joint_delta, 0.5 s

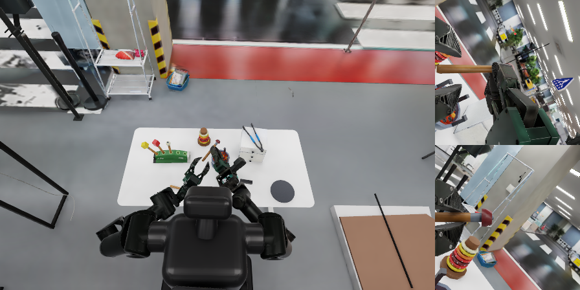R joints -8 -23 37 -118 -67 -6 -32, 535 -17 251, 94 33 -12, 12 -63 -76, 14. L joints -4 43 -42 -130 9 21 23, 467 35 220, 89 -44 -9, -44 -81 -40, 41. Camera -169 -22 1339, 55 -1 -83, 1 -100 2

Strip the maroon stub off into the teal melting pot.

R500500500500500500500486 L458460490545494513485501
